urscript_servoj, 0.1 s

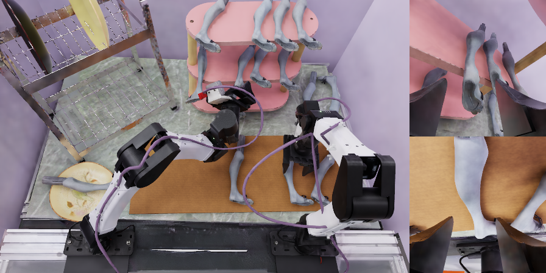R joints 0 86 55 -57 0 9, 220 -297 67, 4 -1 -100, -16 -99 0, 58. L joints -54 130 82 62 -49 -33, 446 -111 204, 98 -7 16, -16 -71 68, 67. Camera -184 19 944, 52 -2 -86, 0 -100 3
servoj([0.0045, 1.5090, 0.9674, -0.9948, 0.0021, 0.1621]) # right
rq_move(86) # right
servoj([-0.9441, 2.2668, 1.4344, 1.0825, -0.8526, -0.5683]) # left
rq_move(60) # left

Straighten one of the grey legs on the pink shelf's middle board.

rq_move(87) # right
servoj([-0.9461, 2.2747, 1.4444, 1.0840, -0.8569, -0.5814]) # left
rq_move(179) # left
